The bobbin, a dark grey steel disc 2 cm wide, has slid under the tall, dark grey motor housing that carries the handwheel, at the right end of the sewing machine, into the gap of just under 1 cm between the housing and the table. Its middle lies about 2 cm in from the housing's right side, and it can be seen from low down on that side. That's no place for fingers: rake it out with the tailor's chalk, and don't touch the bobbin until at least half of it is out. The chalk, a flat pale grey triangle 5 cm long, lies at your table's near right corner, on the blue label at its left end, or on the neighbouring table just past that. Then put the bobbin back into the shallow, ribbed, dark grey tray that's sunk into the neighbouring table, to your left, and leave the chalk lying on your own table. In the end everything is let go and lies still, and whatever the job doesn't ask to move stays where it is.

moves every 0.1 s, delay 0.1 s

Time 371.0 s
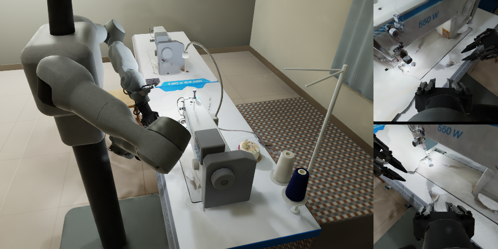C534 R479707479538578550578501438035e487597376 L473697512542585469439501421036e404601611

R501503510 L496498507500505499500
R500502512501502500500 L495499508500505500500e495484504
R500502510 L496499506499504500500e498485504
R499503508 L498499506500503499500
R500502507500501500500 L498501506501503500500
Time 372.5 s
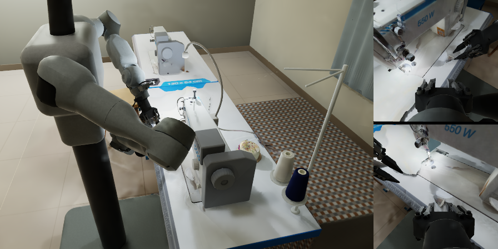C534 R479709486541577548576501435035e490603384 L471695517539584463430501429036e399592613

hold
hold
hold
R501503500
R501505499
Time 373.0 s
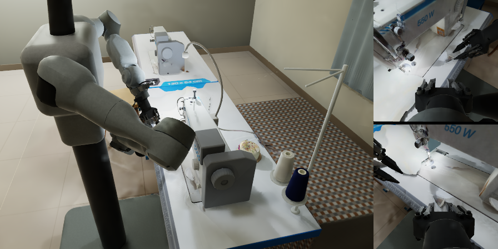C534 R479709486541577548576501435035e490603384 L471695517539584463430501429036e399592613

R500506499500501501500
R499507499
R499507500
R500506500
R499505500
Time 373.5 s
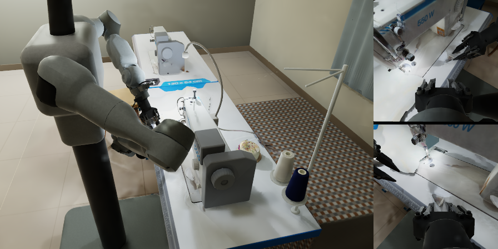C534 R480712485541578548575501434035e490605385 L471695517539584463430501429036e399592613

R499505500
R498505500
R499504500
R498504500
R499504500
